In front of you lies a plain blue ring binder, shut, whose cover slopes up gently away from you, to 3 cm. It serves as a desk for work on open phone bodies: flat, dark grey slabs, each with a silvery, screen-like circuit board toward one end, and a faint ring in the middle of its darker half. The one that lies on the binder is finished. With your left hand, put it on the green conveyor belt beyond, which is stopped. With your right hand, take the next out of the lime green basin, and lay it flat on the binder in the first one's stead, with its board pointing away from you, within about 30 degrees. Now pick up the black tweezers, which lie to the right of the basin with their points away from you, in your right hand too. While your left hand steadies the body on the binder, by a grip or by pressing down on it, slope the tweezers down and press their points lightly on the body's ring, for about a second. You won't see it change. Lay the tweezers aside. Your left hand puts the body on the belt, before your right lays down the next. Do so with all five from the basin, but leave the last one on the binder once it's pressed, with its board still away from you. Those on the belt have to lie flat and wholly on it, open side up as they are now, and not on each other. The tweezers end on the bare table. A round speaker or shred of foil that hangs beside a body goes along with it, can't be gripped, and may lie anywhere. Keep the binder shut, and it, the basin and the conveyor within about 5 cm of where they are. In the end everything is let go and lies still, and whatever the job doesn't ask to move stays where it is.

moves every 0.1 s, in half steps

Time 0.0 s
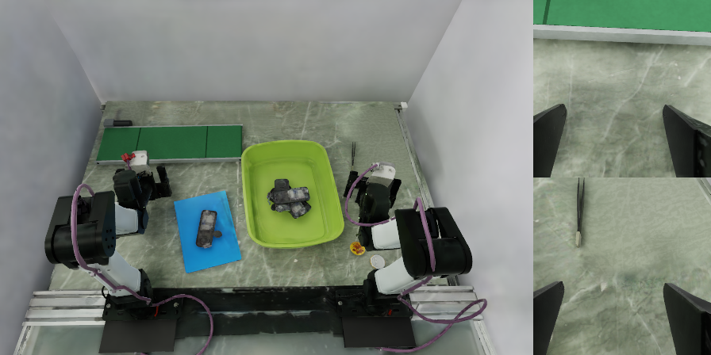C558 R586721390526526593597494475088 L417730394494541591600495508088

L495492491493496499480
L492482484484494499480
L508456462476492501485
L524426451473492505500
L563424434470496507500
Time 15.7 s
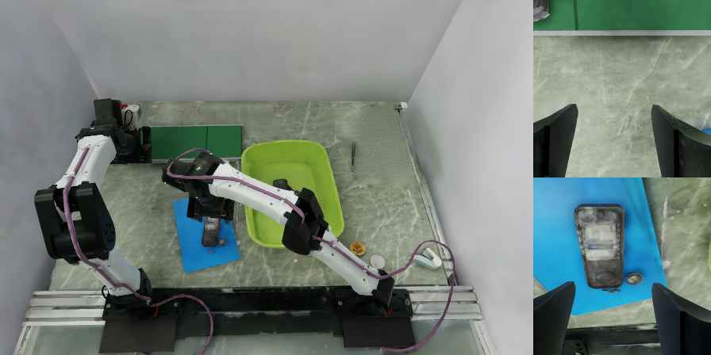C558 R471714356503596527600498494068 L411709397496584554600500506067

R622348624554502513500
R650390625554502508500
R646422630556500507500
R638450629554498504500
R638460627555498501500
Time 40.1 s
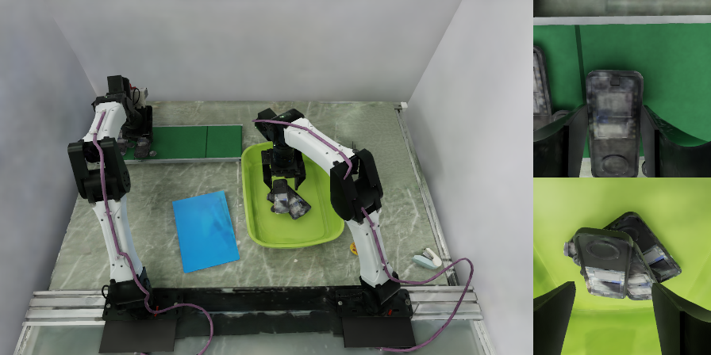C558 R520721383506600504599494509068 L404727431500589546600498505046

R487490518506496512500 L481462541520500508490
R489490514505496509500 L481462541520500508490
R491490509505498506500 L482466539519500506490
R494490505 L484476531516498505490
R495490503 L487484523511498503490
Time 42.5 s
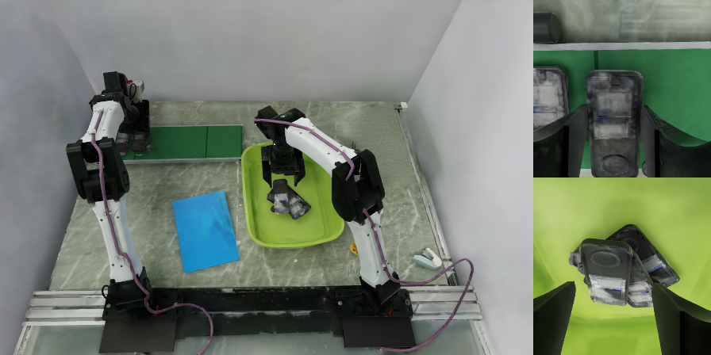C558 R519720386508599513599491507068 L401725436497585553600500505046

R497560472527514466500 L500538504
R493560477514506479500 L500526509
R494554488505502493500 L498518510504498500490
R500538500 L498512510
R507534501 L497508508
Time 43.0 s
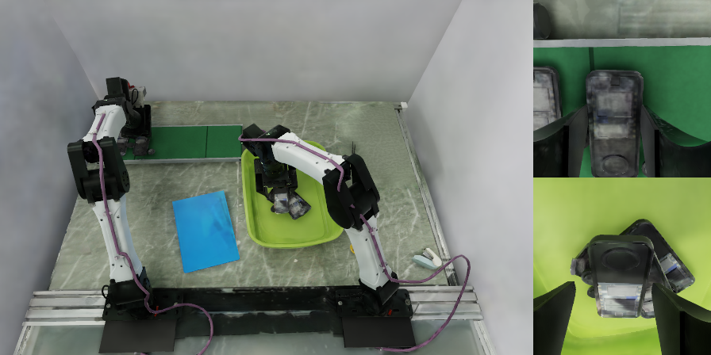C558 R516726382516597520598482505068 L402729435497585552600500505046

R510530497 L498504510
R510524497 L499506507
R510522497 L499506507
R510522497 L499506507
R511522494 L500506504
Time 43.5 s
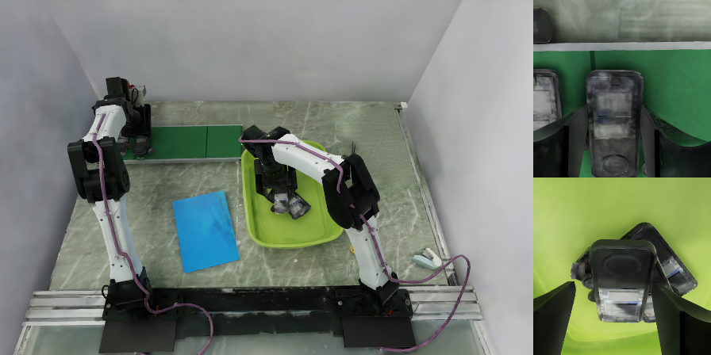C558 R516728382516597520598483505068 L401729436497585553600500505046

R510518497 L499506503
R508512498 L500504500
R504508500
R504510500
R504508500
R504508500
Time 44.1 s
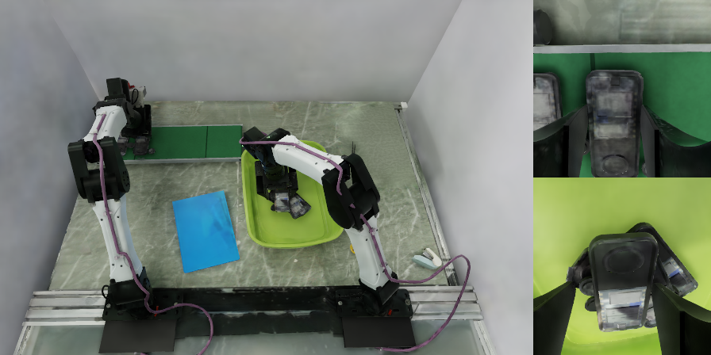C558 R517729381517597520598482505068 L401729437497584554600500506046

R504508500498502496463 L502500499499500498516
R504508500498502496463 L500500500499500498516
R500508500497502499471 L500500500500500500515
R492510497496500502484
R492510497496500502484
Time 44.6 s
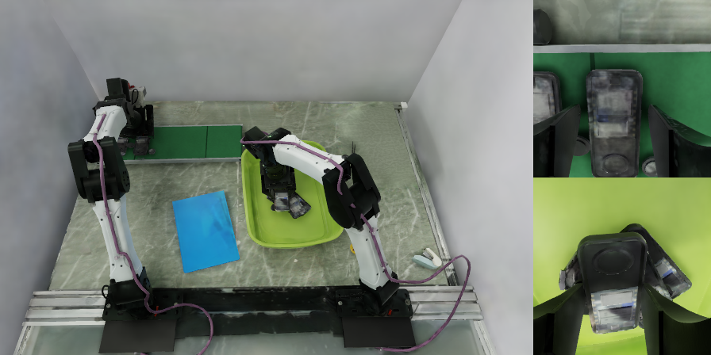C558 R518728382519596520598480504047 L401729436497584553600500506061

R494510497496500502484
R492508497
R494508497
R494508497
R495508498
R495508498
R495508498
R495508498
R495508498
R495508498
R496478497498494501490 L502474495497500499500
R495448496496486502490 L503448492
R490404494501454506490 L502414486500500500500
R487362493505424509490 L502382486504500500500
R474350480505390504490 L509378452510500502506
R458338470506368503490 L518368421517500502506
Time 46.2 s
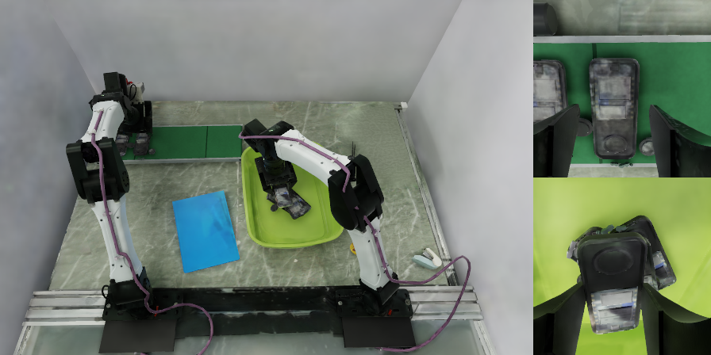C558 R516719381509597521593484532047 L402723432497586551600500506065

R426360453504354498490 L532380375517500502500
R410396434500348491490 L538394359518498504500
R404432423497348486490 L539422370515500503500
R405458421494350480490 L536452378510500502500
R405478425494350480490 L532476409505500502500
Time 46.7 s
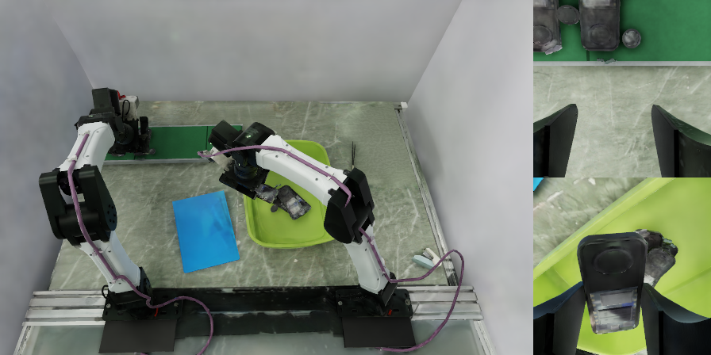C558 R496705370492597521537483591047 L408710404497585553600500506067

R404484428497350481490 L528488432
R406484427499350485490 L519490463503500501500
R404476428502348490490 L512492480
R408484430503348492490 L507488492
R414498434502346490490 L504486495
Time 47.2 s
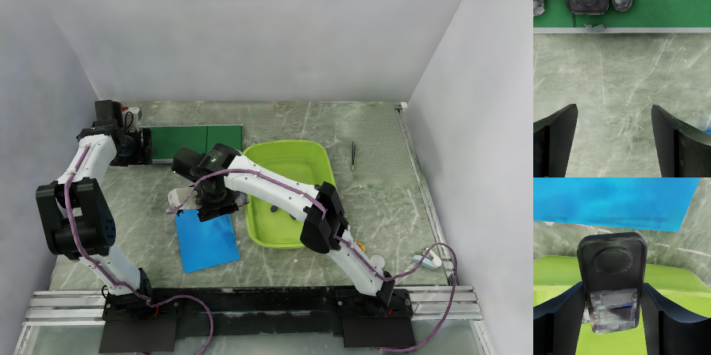C558 R479707359486598511462484591047 L411712397497586551600500507067

R431522441498348488490 L504480498505502502500
R443540446494348485490 L505476502507502501500
R459558456492358484490 L505476502507502501500
R466564464489368488490 L504476500507502501500
R473562474491398491490 L504478500507502501500
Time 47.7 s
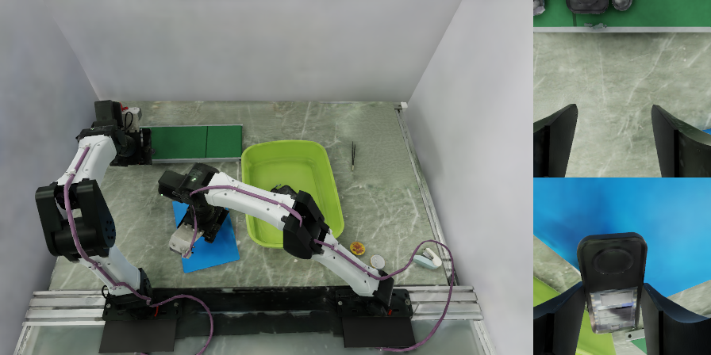C558 R469720352492600497407494536047 L411712396497586552600500507067

R476558481493424495490 L504484500
R484542486497454499490 L503494501
R489532488498474501490 L503506501
R494520488498484501490 L502510499
R492508488499488503490 L502510499
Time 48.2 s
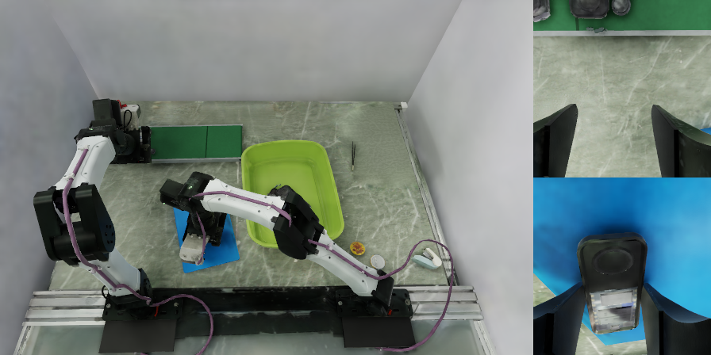C558 R467731352498600493401498512047 L411709396497584554600500506067

R494506488498490501490 L502508499
R495508487498490501490 L501506502
R495508487497490499490 L501504502
R497508486497490499490 L501504502
R497508486497490499490 L501504502
R497508486497490499490 L501504502
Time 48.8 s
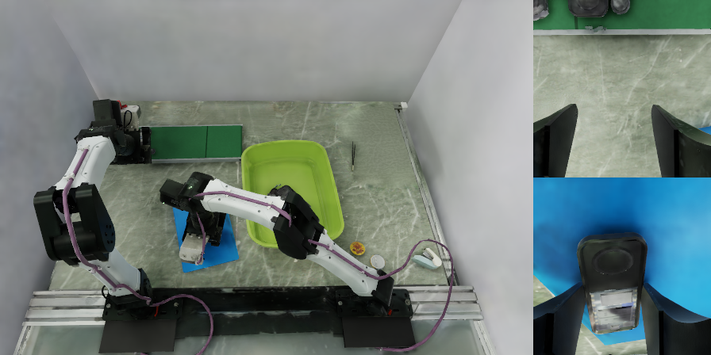C558 R467731352497600493401497512047 L412709396497584554600500506067

R497504486497490499522 L501504502
R499502485497490499522
R499502485497490499520
R501502484496490497500
R511472490502498495500
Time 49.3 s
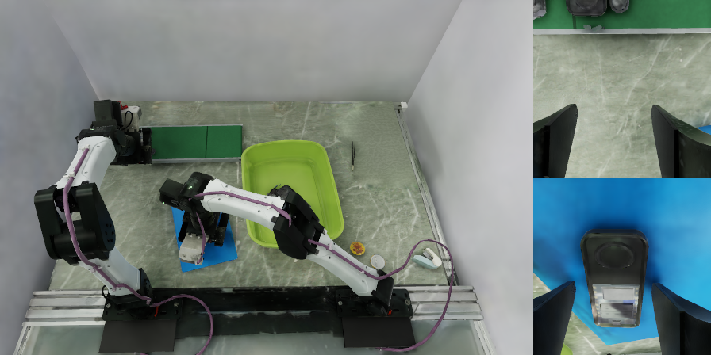C558 R466731353496600494401497512068 L412710396497585553600500506067

R521442496506504490500
R543408514520542490500
R566378527533576490500
R591366536540608495500
R595342545550626506500
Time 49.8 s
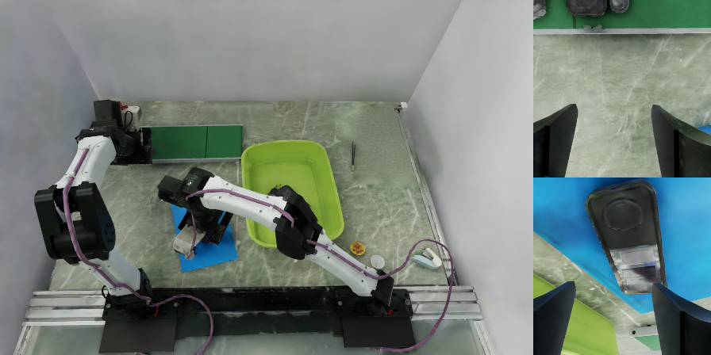C558 R472724357503600507410500543068 L412710396497585553600500506067

R593324558558634526500
R593320571561636540500
R616346586561632549500
R635378604561628552500
R652418611556618552500
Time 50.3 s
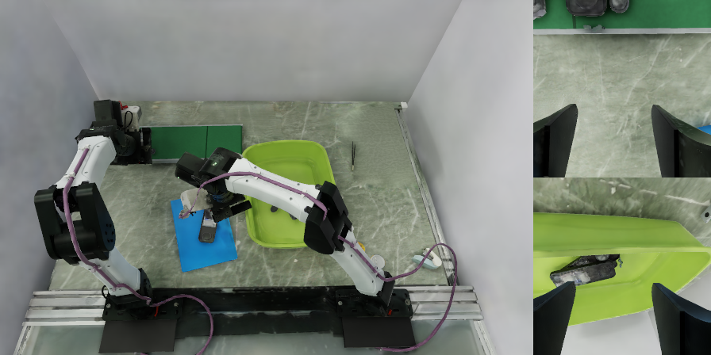C558 R492705369505594534466469589068 L412710396497585553600500506067

R648434613557608554500
R643444611559598557500
R639442608561592561500
R633440609562586567500
R628438609563582573500
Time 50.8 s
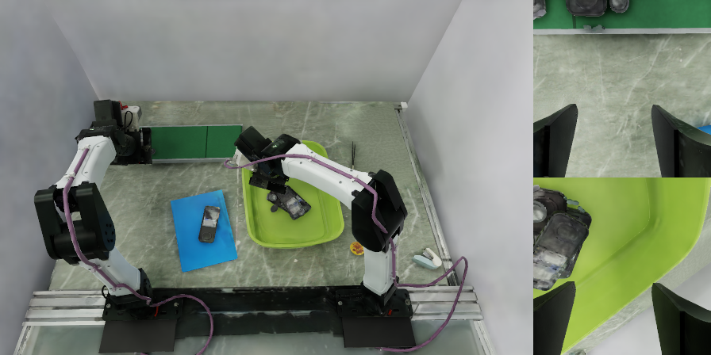C558 R524705386509584553532447579068 L412710396497585553600500506067

R625438611563576578500 L508490494505496504500
R621438613564572580500 L518480486510492506500
R621442613565566581500 L550484461511492508500
R620444614565562583500 L573488436513492507500
R622452610564558584500 L596500415512492505500
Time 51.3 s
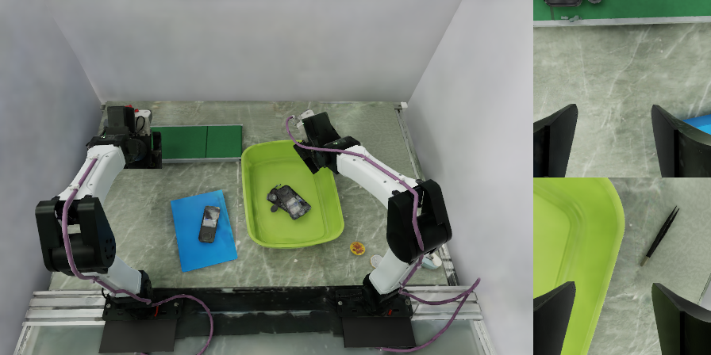C558 R554705404510571570582455534068 L422709391497582557600502503067

R622454610565556586500 L605508407512490505500
R622452610569550586500 L607522407511490503500
R622448610575546585500 L606532405511488503500
R592490587567536564466 L600548406509486504500
R563538566555528546466 L595560406507486505500
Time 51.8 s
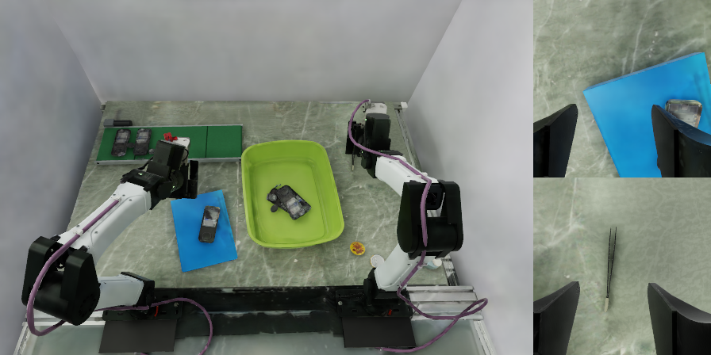C558 R583710419514552584599492488048 L449713372500579561600503496067

R521568536534514523475 L581562418506488503500
R497568520520506508500 L565558430506488503500
R493520522521502501500 L541540454508488503500
R491486527523500497500 L528526472507488501500
R489474526521498498500 L511520483504490503500
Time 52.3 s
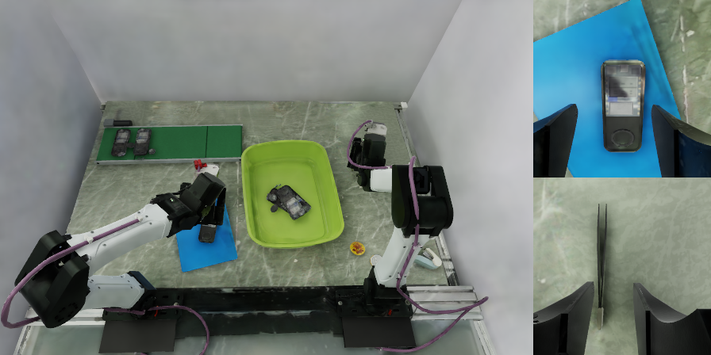C558 R585728419515552584599499483034 L465720360504578562600503491067

R490478519514498497500 L500522487500492504500
R489478514512498496500 L490520489498494505500
R490476512510498497500 L483518493499492507500
R491474514512498496500 L479516495501492506500
R493474513512498496500 L479516495501492506500
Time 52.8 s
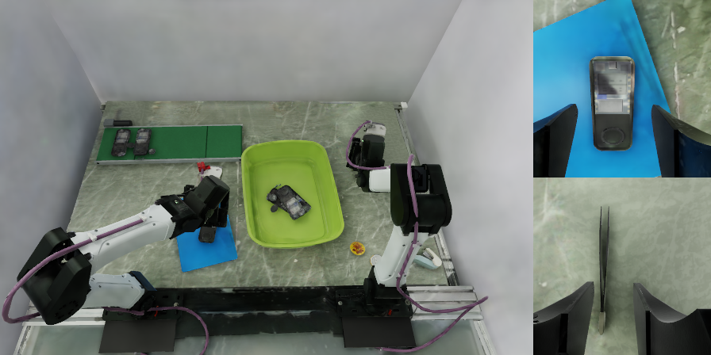C558 R584728420514551585599500483034 L467721359505579562600502491067

R493472513512498496500 L479514495501492506500
R492474511510498497500 L478516496499492507500
R493476508510498497500 L479514495499494507500
R497480506507500496500 L485508497501496506500
R502482504505500497500 L490504498
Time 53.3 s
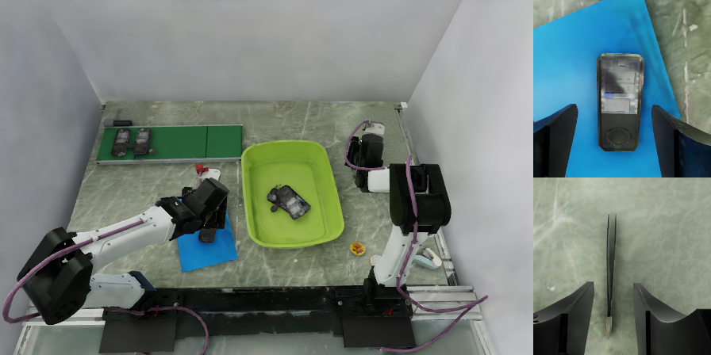C558 R583727421514548587599500484034 L465723358501579562600504493067

R504486503 L496502500
R504488503
R503488501
R503488501
R503488501
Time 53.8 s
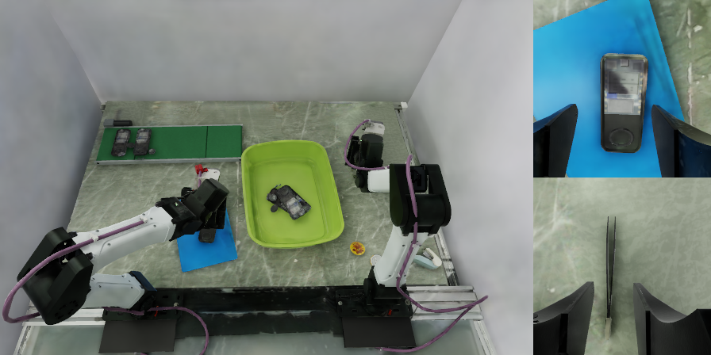C558 R583726421514547587599500484034 L464723358500578562600505494067

R503492501
hold
hold
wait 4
R500514500503502501500 L513510516501504497500
R498526501504506500500 L526520529502510495500
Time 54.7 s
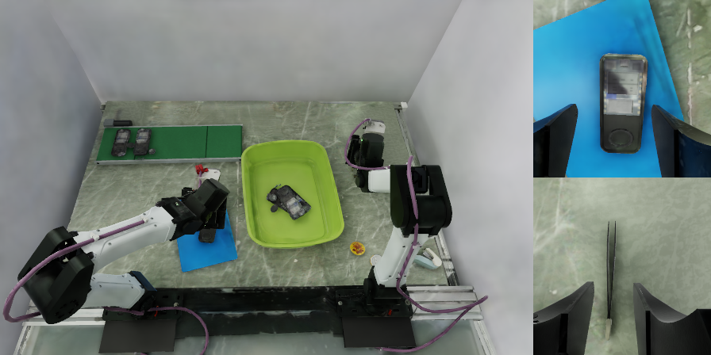C558 R583725422514545588599499484034 L465724359500578562600505494067

R496538500 L522534529503508496500
R496550500500504500500 L515538519501506497500
R489554497496500502500 L504528512
R487550496493498504500 L499518507500502500500
R487536496 L500506509
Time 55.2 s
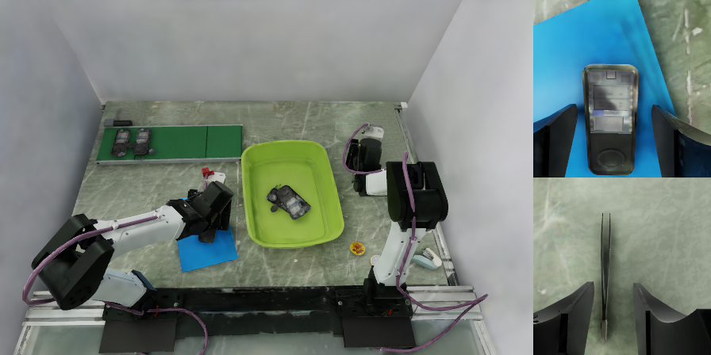C558 R584729421516545588598499482034 L467730361501579562600505492067

R486528498 L499502507
R487524500 L498500505
R486524498 L498500505
R486524498 L498500505
R487526497 L498500505
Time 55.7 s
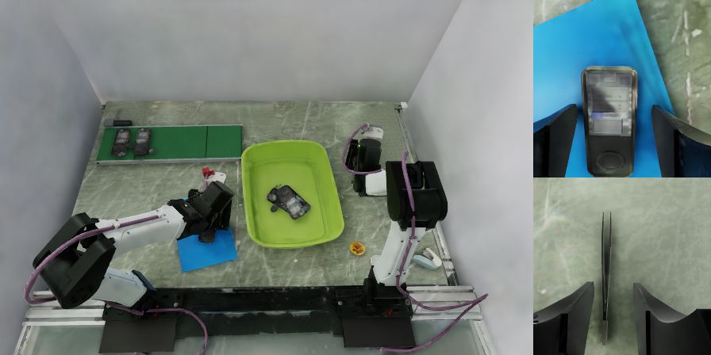C558 R583730421516545588598499483034 L467730361501579562600505492067

R488524499 L497500504
R493514499
R496504500
hold
hold
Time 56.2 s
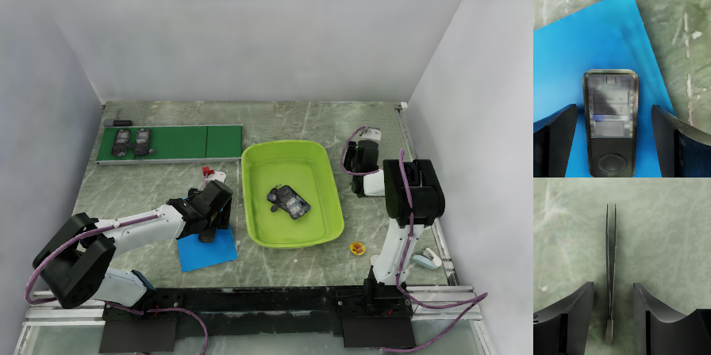C558 R582732421515546587598500483034 L467730361501579562599505491067

hold
hold
hold
R502500499499500498466 L500500500500498500463
R502500499499500498466 L500500500500498500463
R502500499499500498477 L500500500500498500472
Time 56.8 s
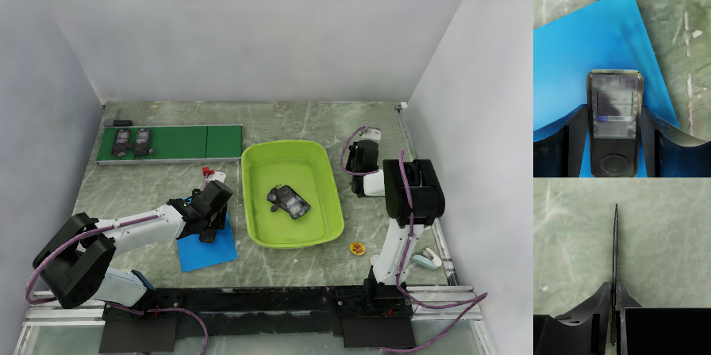C558 R582732421515546587598500483005 L467730361502579562599505491046

L500500500500498500484
L500500500500500500484
L500500500500500500484
R498478496495496496496
R495456496491494496496
R496412493484486486496
R499368494480478479496
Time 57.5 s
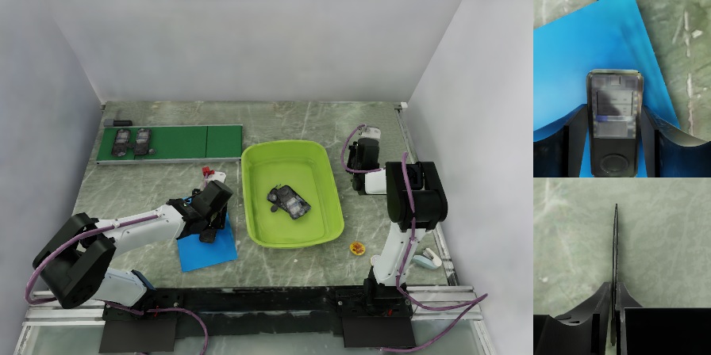C558 R582730420515552584599496485005 L467730361502579562599505491046

R496332479483470464496
R491324457484464452496
R468370411481460442496
R440418380480456439496
R422462358479454437496
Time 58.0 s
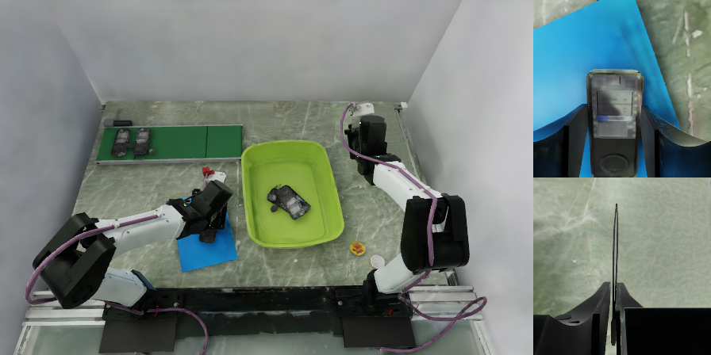C558 R576702413508551586596474506005 L467730361502579562599505491046

R421492343479454437496
R430506338479456437496
R435504344483458437496 L499502498
R437500348488460438496
R441500350492462441496
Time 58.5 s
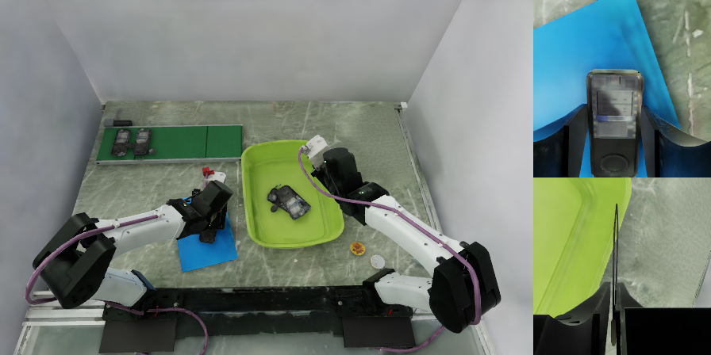C558 R553700384495556583574447541005 L467730361501579562599505491046

R441500355495462442496
R442498361498464445496
R440492367504462446496
R436482371510462450496
R429470375516460456496
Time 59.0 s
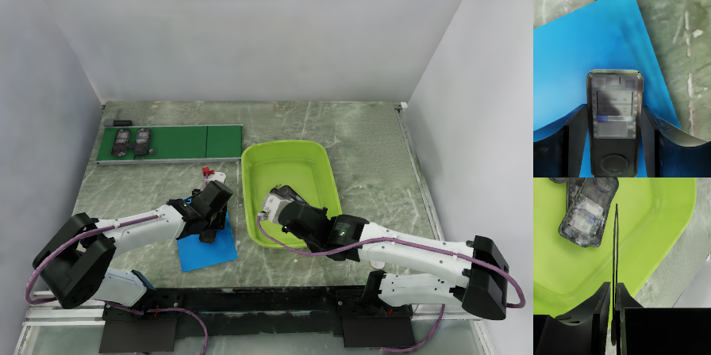C558 R530701352479561576529429565005 L467730361502579562599505491046

R418462380518460461496
R408466379520458465496
R402470380521456467496
R380494398517460476496
R360514417512466485496
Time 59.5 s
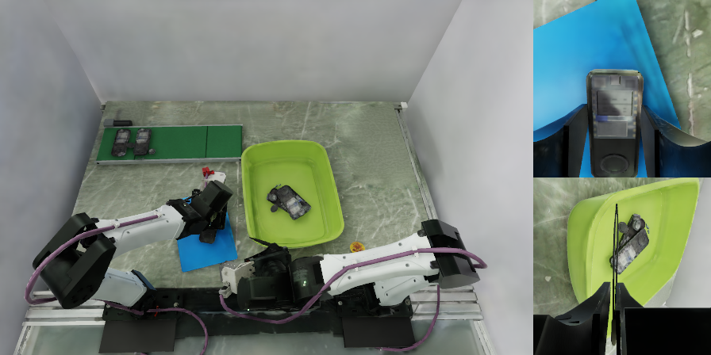C558 R506701324464562569488423563005 L467730361502579562599505491046

R356540473509482491496
R350552514506490499496
R374542547504496503496
R397528567505500504496
R427504563505502506496
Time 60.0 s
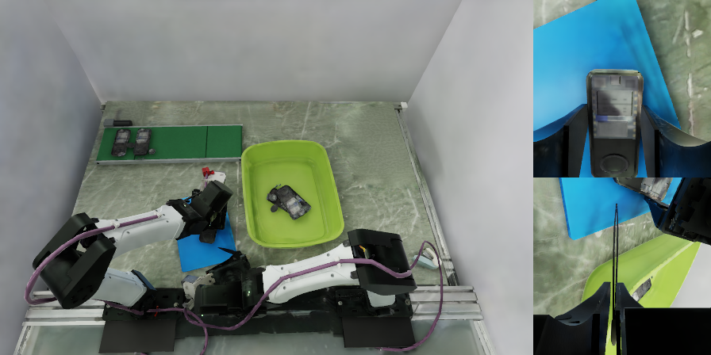C558 R485715327465564569478423560005 L467731361502579562599505491046

R442494553505502506496
R458490537505502504496
R469490532
R480492526505504502496
R486492525504506500496
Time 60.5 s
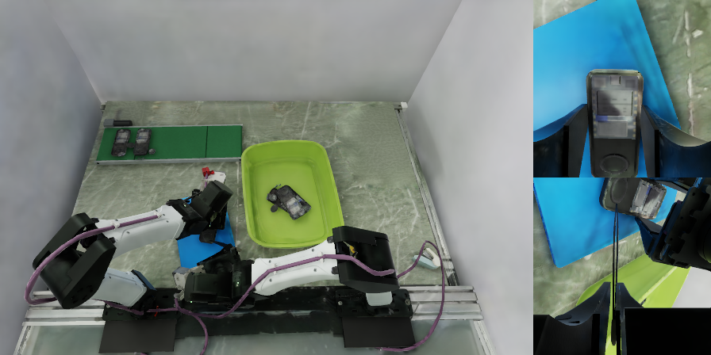C558 R480717331465563569478423559005 L467731361502579562599505491046

R489488522503506501496
R490484519504504503496
R494480519504504503496
R495480516504504503496
R495480516504504503496
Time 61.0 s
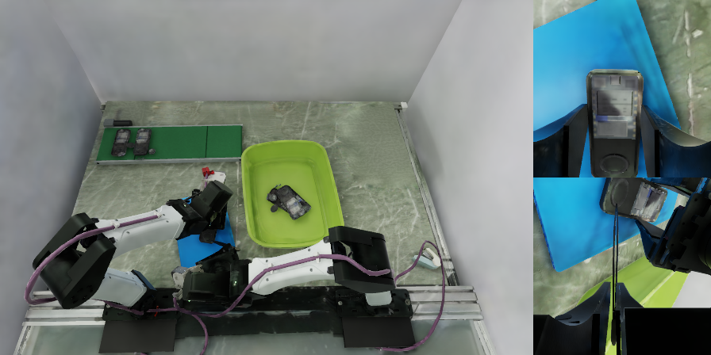C558 R479718332466563569478423559005 L467731361502579562599505491046

R495480516504504503496
R496482513
R498486510
R503492505
R506496503
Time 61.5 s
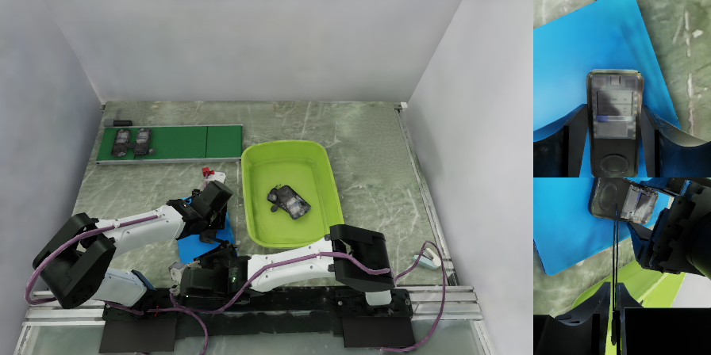C558 R478716333465562570480422559005 L467731361502579562599505491046

R506498503
R505498502
R505498502
hold
hold
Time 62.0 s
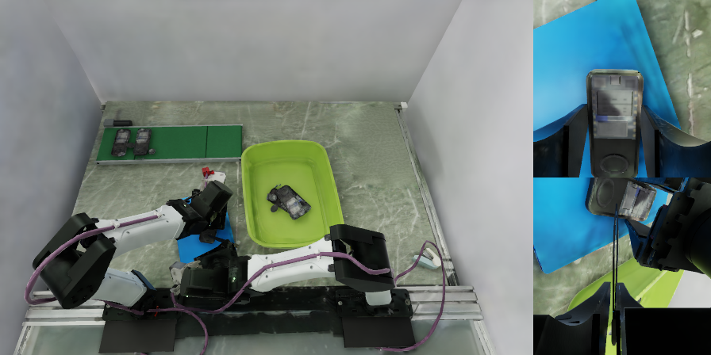C558 R479715334466562571479421558005 L467731361502579562599505491046

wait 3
R497514506499500503496
R494528514497498504496
R495536516
R497546513499500503496
R501548502
